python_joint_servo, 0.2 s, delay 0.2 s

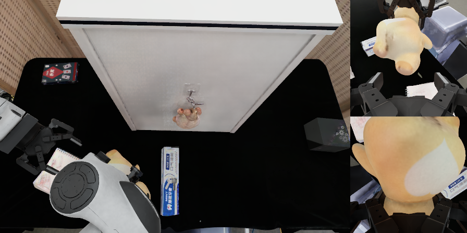R joints 33 4 13 -132 -1 136 -53, 357 128 176, 1 0 -100, 82 -57 0, 72. L joints 96 47 -83 -122 9 100 71, 433 297 211, -32 -63 -71, -89 45 0, 85. Camera 351 -9 800, 37 2 -93, 8 -100 1
right.servo_j([0.577, 0.067, 0.236, -2.298, -0.022, 2.367, -0.922])
right.gripper.move(0.072)
left.servo_j([1.671, 0.825, -1.447, -2.121, 0.163, 1.746, 1.246])
left.gripper.move(0.085)

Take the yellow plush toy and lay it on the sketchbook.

right.gripper.move(0.035)
left.servo_j([1.647, 0.831, -1.424, -2.198, 0.176, 1.833, 1.244])
